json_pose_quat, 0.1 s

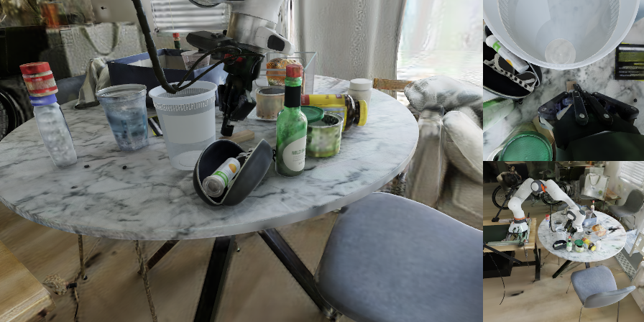R 544 -259 29, -28 17 -95, 44 90 3, 0. Camera 98 -650 262, 69 56 -46, 60 -80 -6
{"arm": {"position": [0.544, -0.259, 0.029], "rotation": [0.155, -0.221, -0.961, -0.053], "gripper": 0.000}}

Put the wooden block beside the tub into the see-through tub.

{"arm": {"position": [0.528, -0.233, 0.026], "rotation": [0.207, -0.219, -0.953, -0.047]}}
